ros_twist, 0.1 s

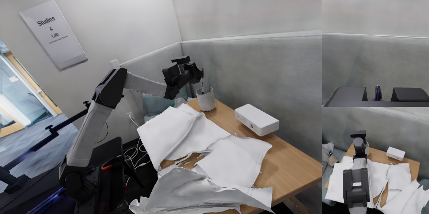R 660 239 213, 94 34 4, 34 -94 0, 8. Camera 307 -357 477, 12 87 -47, 87 -32 -37

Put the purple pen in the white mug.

twist: {linear: {x: 0.000, y: -0.001, z: -0.061}, angular: {x: 0.00, y: 0.00, z: 0.00}}
gripper: {position: 0.000}
